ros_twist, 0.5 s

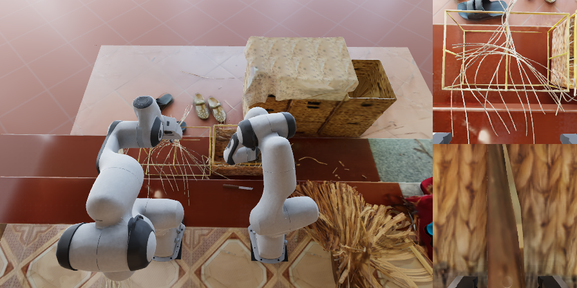R 458 -139 34, 0 0 -100, 100 -1 0, 45. L 329 250 447, 1 -2 -100, 1 -100 2, 78. Camera -181 -9 1385, 47 1 -88, 1 -100 -1

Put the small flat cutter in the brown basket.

right_twist: {linear: {x: -0.002, y: 0.000, z: 0.104}, angular: {x: 0.00, y: 0.00, z: 0.01}}
right_gripper: {position: 0.048}
left_twist: {linear: {x: 0.000, y: 0.000, z: 0.000}, angular: {x: 0.00, y: 0.00, z: 0.00}}
left_gripper: {position: 0.078}
